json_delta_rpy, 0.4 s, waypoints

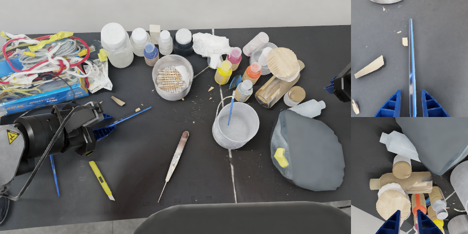R 362 -303 205, 12 14 -98, -67 74 3, 17. L 337 172 20, 28 -65 -71, -92 -39 0, 21. Camera 141 14 885, 23 -1 -97, -3 -100 0

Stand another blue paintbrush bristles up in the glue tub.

{"right": {"position": {"x": -0.1, "y": -0.1, "z": -0.2}, "grip": 0.17}, "left": {"position": {"x": 0.7, "y": -2.1, "z": -12.6}, "rotation": {"roll": -0.1, "pitch": 0.0, "yaw": -0.1}}}
